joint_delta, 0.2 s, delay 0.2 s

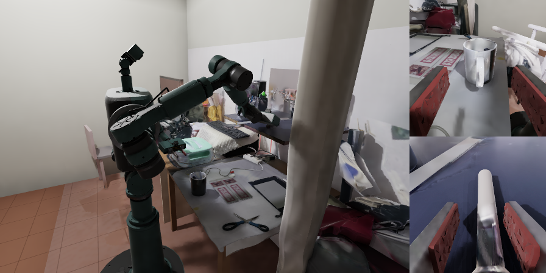R joints 22 96 112 65 6 -14 -25, 680 -62 367, 83 34 -45, 37 -93 0, 32. L joints -63 -91 92 -139 -71 82 65, 258 187 152, 24 -95 -21, -97 -24 1, 46. Camera -37 -916 680, 35 87 -34, 93 -37 0

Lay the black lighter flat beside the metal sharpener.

R623491528690586421590497 L500500500500500500500499
